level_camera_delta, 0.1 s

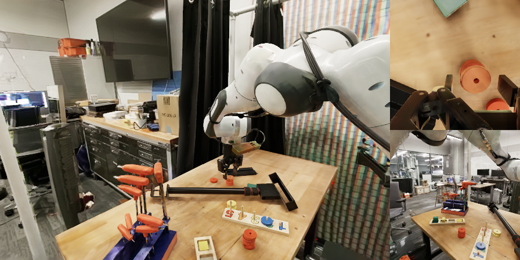R 154 430 817, 0 100 0, -83 0 -55, 56. Camera 475, -1 24 97, 100 3 0

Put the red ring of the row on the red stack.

R501493498500500501499
